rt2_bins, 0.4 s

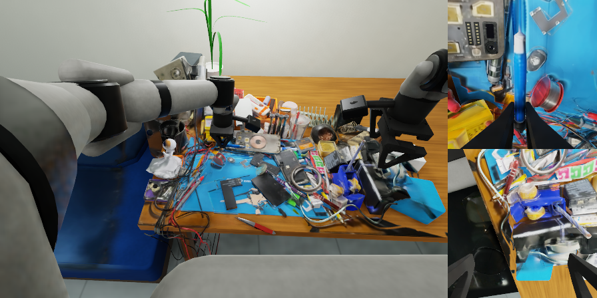R 391 -268 219, 0 0 -100, 97 -26 0, 89. L 565 68 60, -1 1 -100, -100 10 1, 11. Base. Camera 65 62 561, 69 0 -72, 0 -100 0

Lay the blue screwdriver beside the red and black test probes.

0 128 128 128 128 128 128 3 127 126 129 128 128 128 255 128 128 128
